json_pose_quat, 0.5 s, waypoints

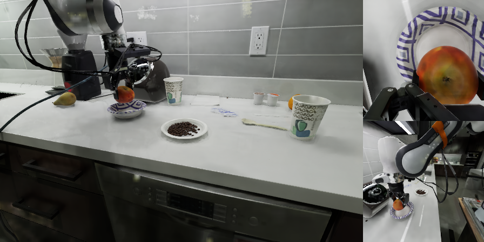R 602 167 78, 2 -1 -100, -99 13 -3, 70. Camera 54 -340 275, 83 39 -41, 42 -91 -3
{"arm": {"position": [0.602, 0.167, 0.078], "rotation": [0.004, -0.658, 0.753, -0.013], "gripper": 0.070}}

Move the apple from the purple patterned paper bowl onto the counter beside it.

{"arm": {"position": [0.595, 0.167, 0.087], "rotation": [0.001, -0.661, 0.750, 0.002], "gripper": 0.029}}
